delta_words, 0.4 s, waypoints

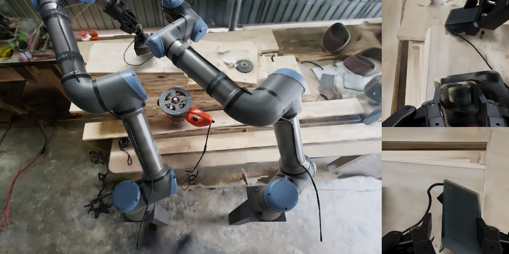R -94 681 848, -8 93 36, 99 4 9, 52. L -259 629 882, 61 79 2, 0 2 -100, 40. Camera 1139, -2 87 48, 100 2 0

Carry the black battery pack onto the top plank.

R left 24 down 30 away 5 tipaway 0 close 39 L left 24 down 26 away 2 tipaway 0 close 40
